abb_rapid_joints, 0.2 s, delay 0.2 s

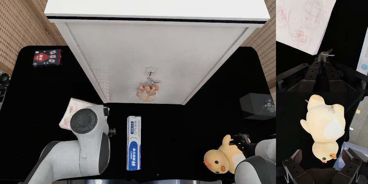R joints -10 -13 -9 -154 -3 141 6, 381 -381 160, 1 0 -100, -92 -38 -1, 85. L joints 99 -20 -119 -147 -35 152 -48, 427 147 56, 1 4 -100, 21 -98 -4, 2. Camera 351 -9 800, 37 2 -93, 8 -100 1
T_ROB_R: MoveAbsJ [-10.1,-13.1,-9.4,-154.2,-3.1,141.3,5.7], vmax, fine, tool0;
T_ROB_R: g_MoveTo 84.8;
T_ROB_L: MoveAbsJ [99.0,-20.4,-119.4,-146.9,-34.7,152.3,-47.5], vmax, fine, tool0;
T_ROB_L: g_MoveTo 2.4;

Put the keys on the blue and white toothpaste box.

T_ROB_R: g_MoveTo 84.7;
T_ROB_L: MoveAbsJ [65.0,-9.3,-82.4,-150.0,-17.2,147.5,-38.2], vmax, fine, tool0;
T_ROB_L: g_MoveTo 0.5;
